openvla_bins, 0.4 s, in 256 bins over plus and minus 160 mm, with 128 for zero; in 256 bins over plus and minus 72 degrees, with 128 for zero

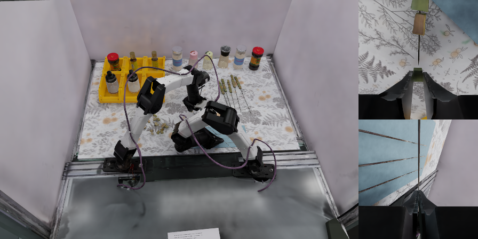R 202 99 1318, 75 -14 65, 35 -75 -56, 1. L 65 -51 1417, 15 73 66, -74 53 -41, 14. Camera 1155, 0 -61 -79

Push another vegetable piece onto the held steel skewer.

128 128 128 128 128 128 0 142 142 118 128 132 133 31
